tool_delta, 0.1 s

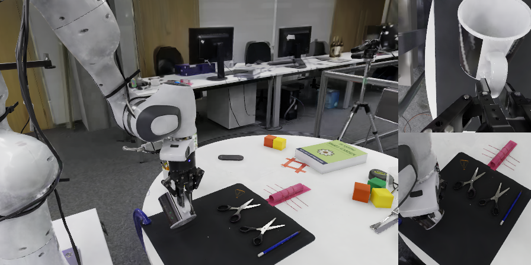R -56 481 664, 1 100 -3, 84 0 55, 18. Camera 615, -1 37 93, 100 3 0

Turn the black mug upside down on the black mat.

R506501494499476496482
